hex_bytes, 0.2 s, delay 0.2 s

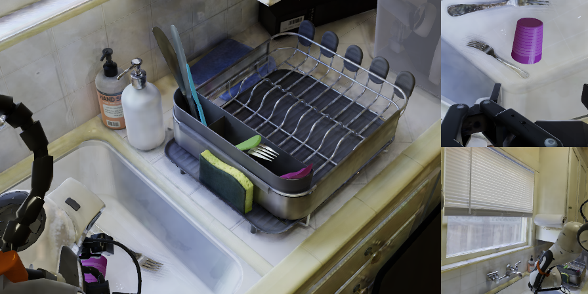R -242 818 524, -7 89 44, -99 0 -14, 88. Camera 868, 0 73 68, 100 0 0

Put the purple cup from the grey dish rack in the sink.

7FD802802800800800011
